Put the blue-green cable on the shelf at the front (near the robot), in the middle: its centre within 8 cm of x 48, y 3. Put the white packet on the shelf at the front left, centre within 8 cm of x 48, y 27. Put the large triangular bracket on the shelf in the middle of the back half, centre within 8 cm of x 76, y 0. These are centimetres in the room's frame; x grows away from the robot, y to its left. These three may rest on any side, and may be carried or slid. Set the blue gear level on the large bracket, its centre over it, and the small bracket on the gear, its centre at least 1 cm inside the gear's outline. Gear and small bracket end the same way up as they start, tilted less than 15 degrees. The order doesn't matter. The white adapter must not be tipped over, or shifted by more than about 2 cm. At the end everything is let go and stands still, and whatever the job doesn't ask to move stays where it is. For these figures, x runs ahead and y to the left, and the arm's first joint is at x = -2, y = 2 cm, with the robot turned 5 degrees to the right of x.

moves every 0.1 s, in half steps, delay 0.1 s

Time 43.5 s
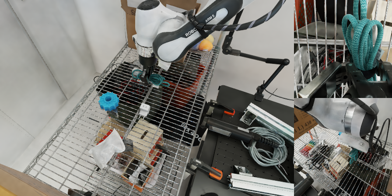C553 R502658395500600499466499406034e595530358

R495504504
R495504504
R495504504
R495504504
R495504504
R495504504
R495504504
R495504504
R495504504
R495504504
R495502504
R497502503
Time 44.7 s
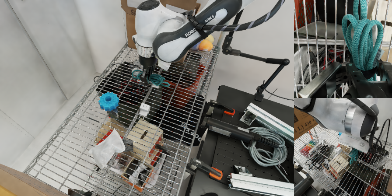C553 R502658396500600499466499406034e595530358

hold
hold
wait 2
R506490474500494500490
R511482448500488500490
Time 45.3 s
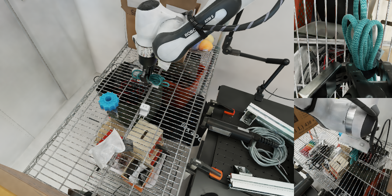C553 R502658396500600499467499406034e595530358

R519472421500482500490
R530462403502478499490
R541452397504476499490
R544456423504482499490
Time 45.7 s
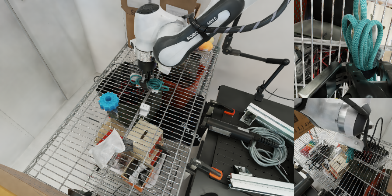C553 R500657384499600497475497403034e596527356

R550456423504482499490
R554456422504482499490
R554456412504480499490
R550462429504482499490
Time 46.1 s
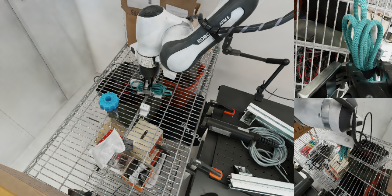C553 R503653373499600497484497401034e598520353

R550466426504482499490
R550468420504480499490
R553468411504478499490
R547472429504482499490
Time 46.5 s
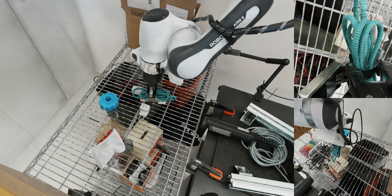C553 R507650360500600496494496400034e600514349

R548474427507482499490
R550476423506480500490
R552478413506478500490
R547480431506484500490
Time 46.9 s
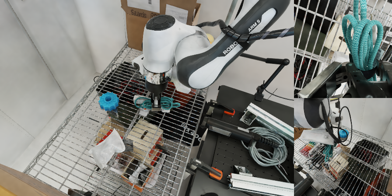C553 R509648348500600496503496400034e601510346

R546498437507482499490
R546518440507482499490
R544532434506480500490
R535550449506486500490
